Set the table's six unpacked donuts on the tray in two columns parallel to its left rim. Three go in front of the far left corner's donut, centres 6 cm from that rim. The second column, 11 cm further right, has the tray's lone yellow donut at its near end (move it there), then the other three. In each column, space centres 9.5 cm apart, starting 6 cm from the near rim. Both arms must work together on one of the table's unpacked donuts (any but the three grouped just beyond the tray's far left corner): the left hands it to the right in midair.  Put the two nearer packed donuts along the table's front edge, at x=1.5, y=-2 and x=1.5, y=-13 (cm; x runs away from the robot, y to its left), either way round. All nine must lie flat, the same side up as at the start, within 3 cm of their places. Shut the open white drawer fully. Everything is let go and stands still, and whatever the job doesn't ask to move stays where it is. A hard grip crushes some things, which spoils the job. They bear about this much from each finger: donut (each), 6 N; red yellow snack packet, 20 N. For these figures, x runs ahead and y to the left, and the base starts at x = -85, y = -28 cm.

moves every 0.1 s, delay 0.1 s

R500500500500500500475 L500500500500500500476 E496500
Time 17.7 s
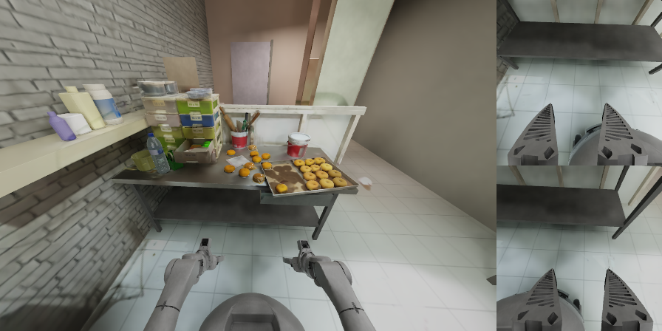C533 R569721347502589546600499498119e555611230 L451716347501589546600499499119e440611231 E500533

R500500500500500500475 L500500500500500500476
R500500500500500500491 L500500500500500500491
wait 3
L494499498501499499500e498499495
L478496492504496498500e491495480
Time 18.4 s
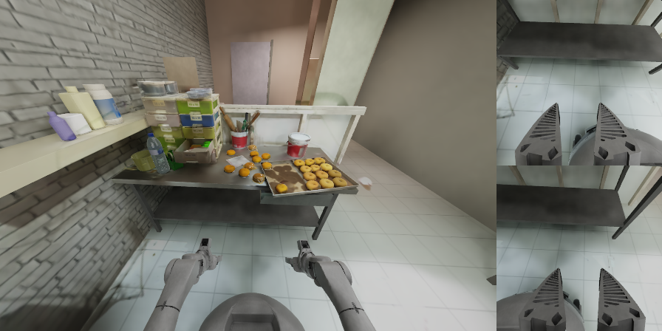C533 R569721347502589546600499498093e555611230 L450716346502589546600499499094e439610229 E500533

L454489484508493497500e481489462
L430477476512491497500e473480445
L413457471516490499500e468469435
L405433471519492502500e465456431
L408408474521496505500e464445433
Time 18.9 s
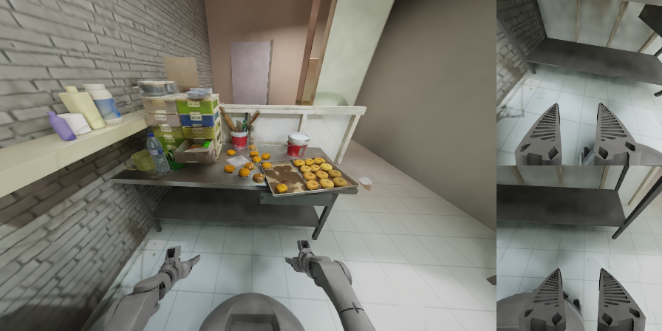C533 R569721347502589546600499498093e555611230 L417701339497577564599492514094e428600208 E500533

L423388480522500507500e465436440
L446378488521505508500e468432451
L472380495519508507500e472433463
L494394500516509505500e477440475
L507419501512509504500e483453485
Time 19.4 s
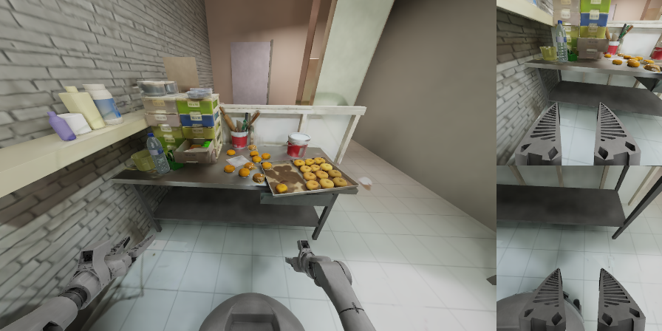C533 R569721347502589546600499498093e555611230 L386636334494543590600498507094e412570183 E500533

L510453501507506502500e490471492
L506483500502503500500e496488497
L502496500
hold
hold
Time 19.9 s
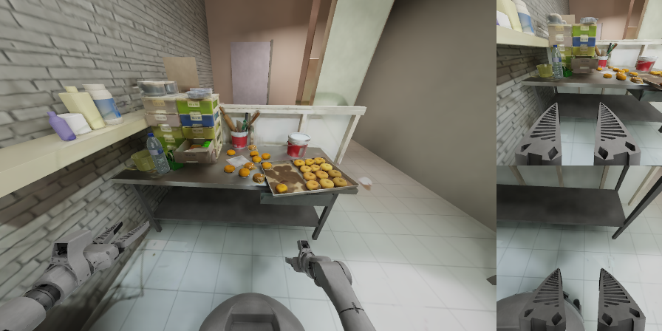C533 R569721347502589546600499498093e555611230 L388624334499537593600500501094e408560179 E500533

hold
R505499499e503500498
R518495498502500501500e512500494
R536489496503499503500e524500487
R551479494505498504500e536498481
R559464496508496503500e545495476
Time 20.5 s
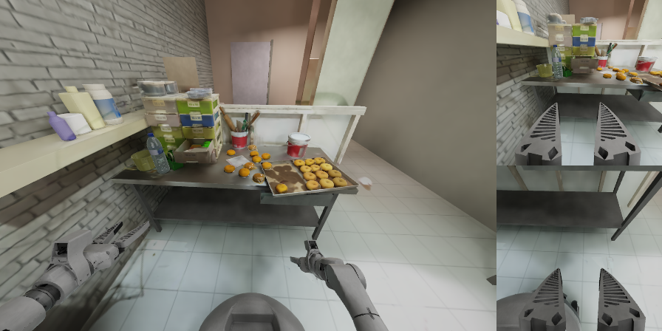C533 R579717346498587549600503499093e562611227 L388624334499537593600499501094e408560179 E500533

R560448498509491502500e553490473
R552431499510486502500e558483473
R537417500511482501500e560477474
R515409498510477500500e560470477
R493408493509472499500e558465482
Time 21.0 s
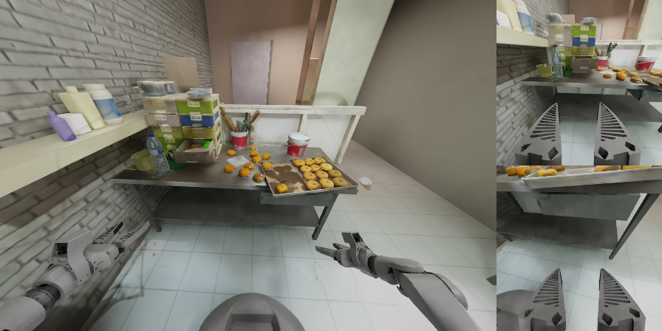C533 R602677348478575563596507526093e591602215 L388624334499537593600499501094e408560179 E500533

R474412486507469498500e553463487
R459423477504468498500e547462493
R452437471501470498500e540465498
R455453469500474498500e531469501
R464467472499479498500e522476502
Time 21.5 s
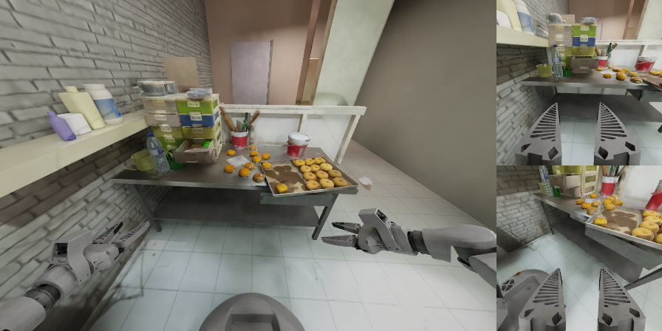C533 R583638338449571549571501571093e612587211 L388624334499537593600499501094e408560179 E500533

R478483480499487498500e513486502
R491494492500495499500e505494500
R497498497
hold
hold
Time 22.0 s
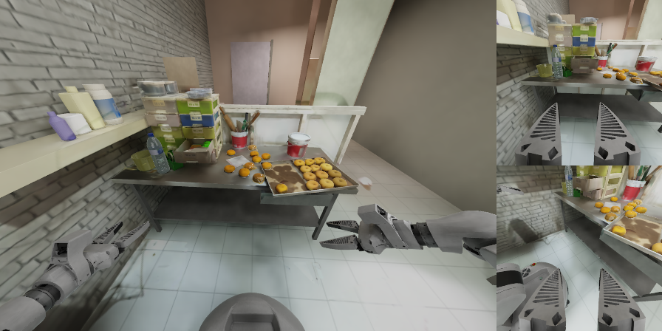C533 R577634333446572543563501578093e617581211 L388624334499537593600499501094e408560180 E500533

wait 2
B505499500
B510499500
B515499500
B518498500
B520498500
B521497500
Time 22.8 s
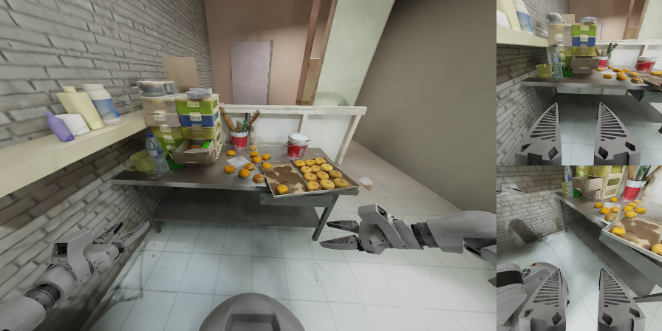C533 R576631331446572543563501577093e615578209 L387621335500537593600499500094e406557180 E500533

B521497500
B521497500
B521496500
B521496500
B521496500
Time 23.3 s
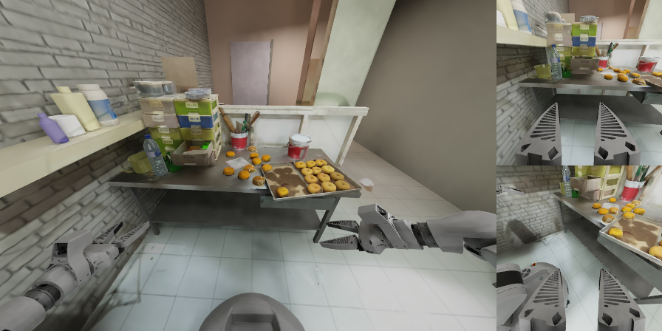C532 R576633333446572543563501578093e616580211 L387623335500537593600499501094e406559180 E500533

B522496500
B522497500
B522497500
B521497500
B521497500
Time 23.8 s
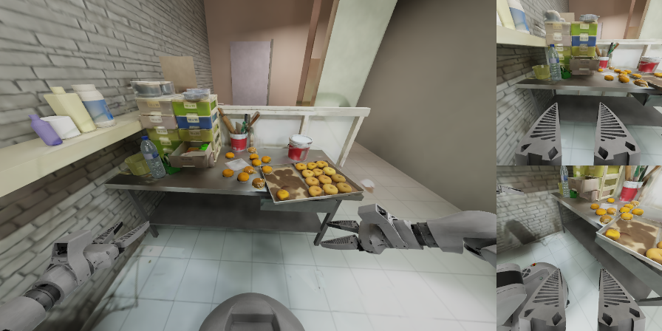C533 R576630332445572543562501578093e616578210 L387620334499537593600499501094e407556179 E500533

B521496500
B521496500
B521496500
B521496500
B521496500
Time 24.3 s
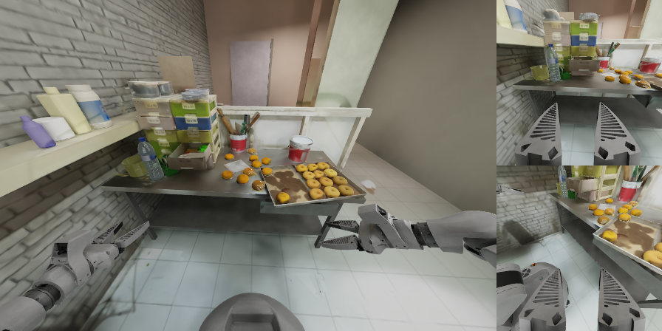C533 R576636333446572543563501578093e615583210 L387626336500537593600499500094e406561181 E500533

B522497500
B522497500
B522497500
B521497500
B521496500
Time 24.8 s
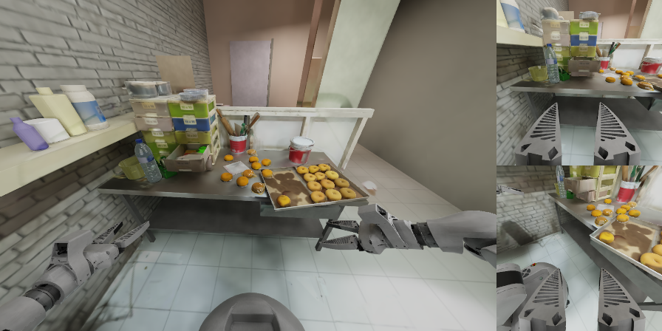C533 R576630333446572543563501578093e616578211 L387620335499537593600499501094e407556180 E500533

B521496500
B521496500
B521496500
B521496500
B521497500
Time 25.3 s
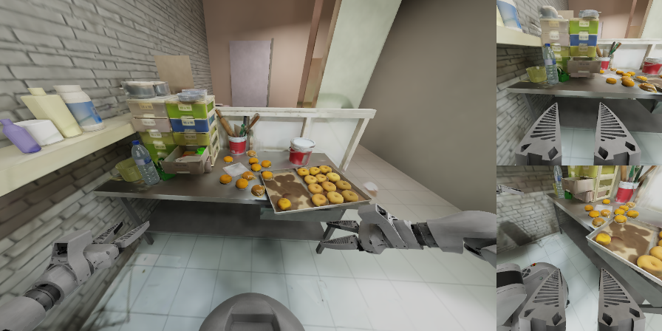C532 R575629333446572543563501578093e615577211 L387620335499537593600499501094e406555180 E500533

B522497500
B522497500
B522496500
B522496500
B521496500
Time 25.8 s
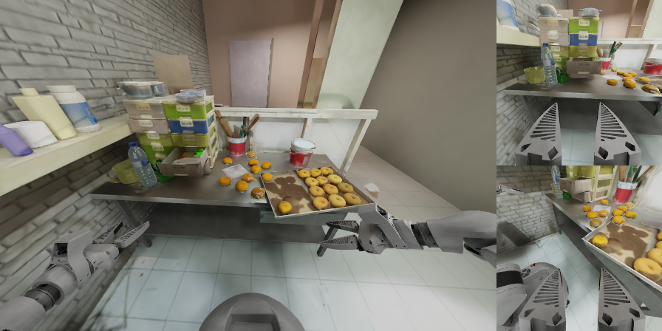C532 R578632333445572543562501578093e619580211 L389622334499537593600499501094e410558179 E500533

B521496500
B521497500
B521497500
B521497500
B521496500
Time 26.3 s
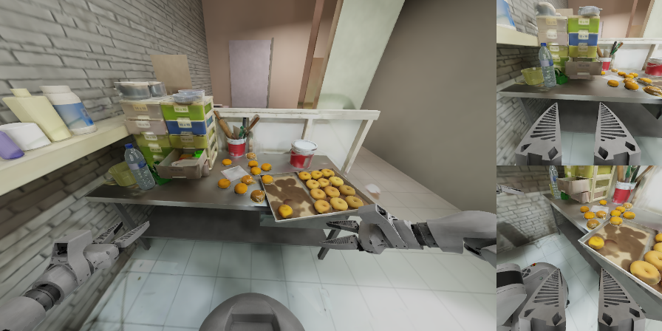C532 R577632336446572543563501578093e617579214 L388622339499537593600499501094e408558183 E500533

B521496500
B521496500
B521496500
B522497500
B522497500
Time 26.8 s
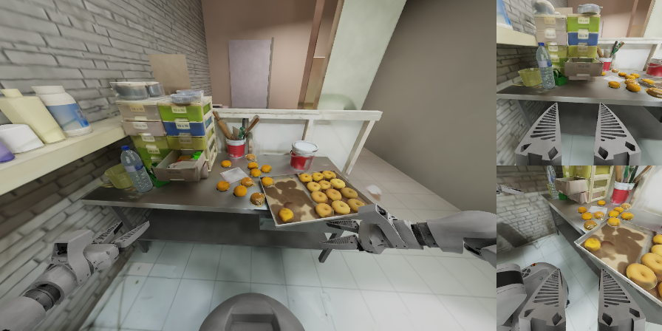C533 R574633332446572543563501578093e615581210 L386623334499537593600499501094e405559179 E500533

B522497500
B522497500
B521496500
B521496500
B521496500
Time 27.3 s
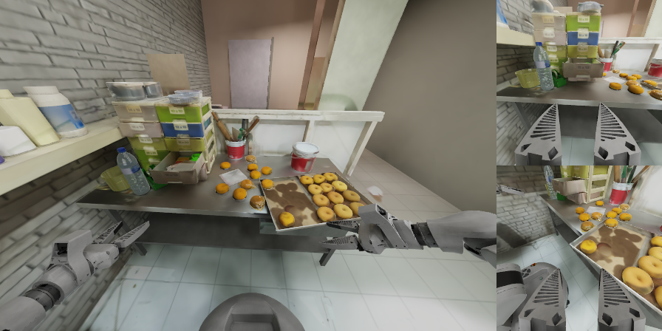C533 R580636335445572542562501579093e621583213 L391626335498537593600499502094e412561180 E500533

B521496500
B521497500
B521497500
B521497500
B521496500
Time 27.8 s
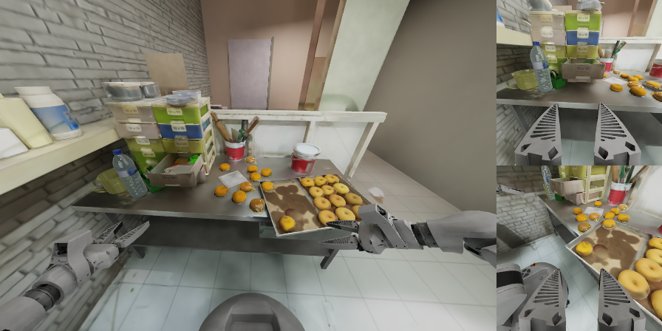C532 R578632333445572543562501578093e618579211 L389622335499537593600499501094e409558180 E500533

B521496500
B522496500
B522496500
B522497500
B521497500
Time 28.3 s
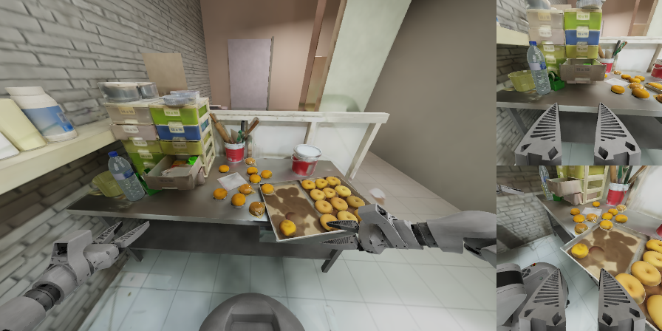C532 R577634338446572543563501577093e616582215 L388624342500537593600499500094e406560186 E500533

B521497500
B521496500
B521496500
B521496500
B521496500
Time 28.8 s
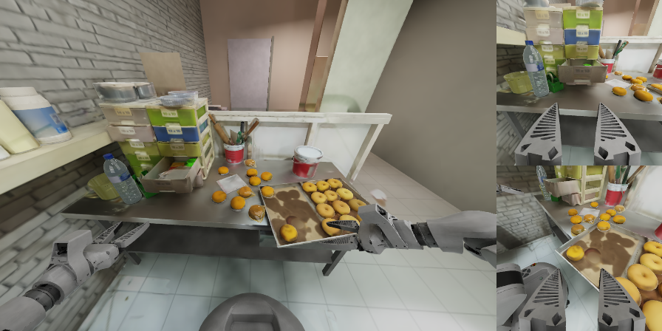C533 R576632335445572542561501579093e618580213 L387622334498537593600499502094e409558179 E500533

B521497500
B522497500
B522497500
B522496500
B522496500
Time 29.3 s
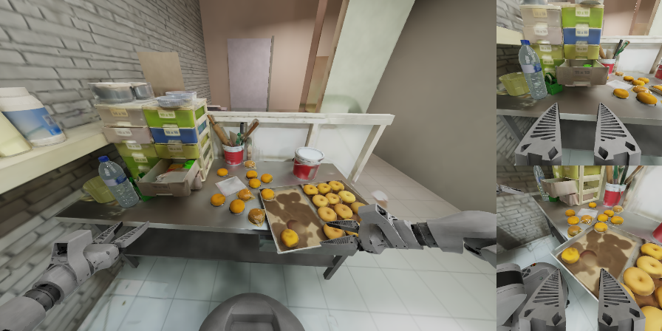C533 R576632335446572543563501578093e616579212 L387622337499537593600499501094e407558182 E500533

B521496500
B521496500
B521497500
B521497500
B521497500
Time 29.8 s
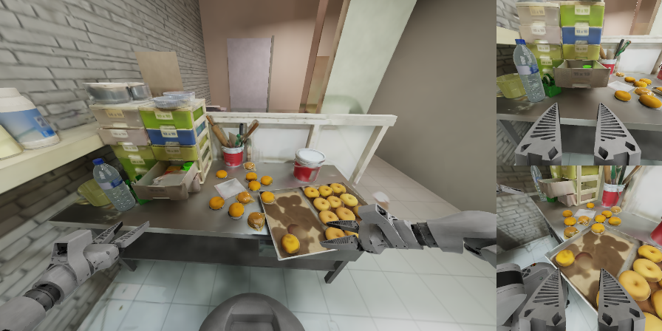C532 R573631334446572543562501578093e613578212 L384621336499537593600499501094e404557181 E500533

B521496500
B521496500
B521496500
B521496500
B522497500
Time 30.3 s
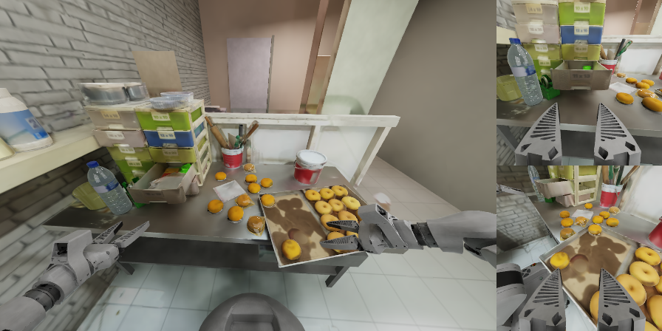C533 R575631331446572543563501578093e615578209 L387621335500537593600499500094e405556179 E500533

B522497500
B522497500
B521496500
B521496500
B521496500
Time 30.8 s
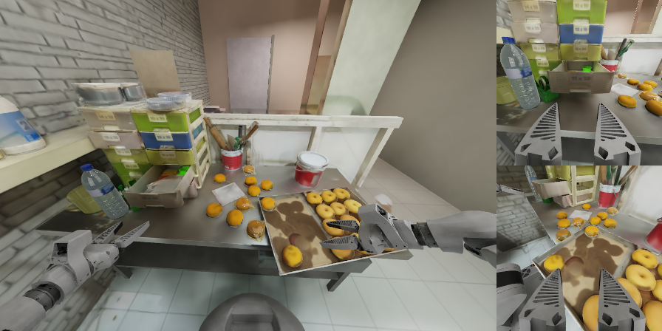C532 R577631333446572543563501578093e617579211 L388622336499537593600499501094e408557181 E500533

B521496500
B521497500
B521497500
B517497500
B512497500
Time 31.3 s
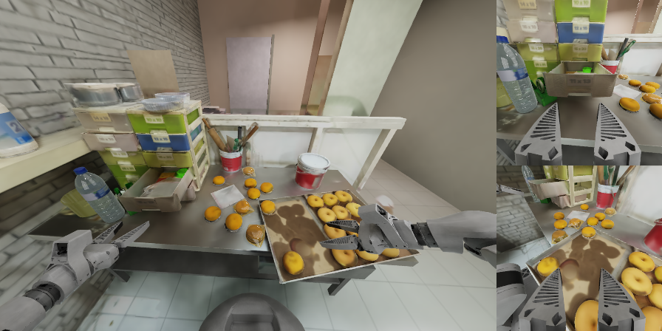C533 R578631332445572543562501578093e619578210 L390621334499537593600499501094e410557178 E500533

B507498500
hold
hold
hold
E500610
